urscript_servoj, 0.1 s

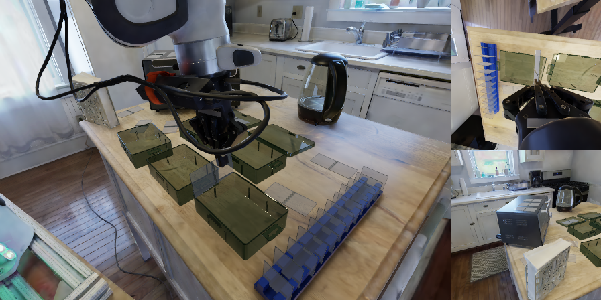R joints -15 -3 -30 -145 -14 146 -23, 325 -350 117, -1 -14 -99, 19 97 -14, 2. Camera 9 -560 384, 71 45 -54, 52 -85 -4
servoj([-0.2669, -0.0513, -0.5296, -2.5259, -0.2404, 2.5430, -0.3949])
rq_move(249)

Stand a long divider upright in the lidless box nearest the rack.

servoj([-0.3018, 0.0859, -0.5634, -2.3693, -0.0054, 2.4401, -0.5943])
rq_move(255)
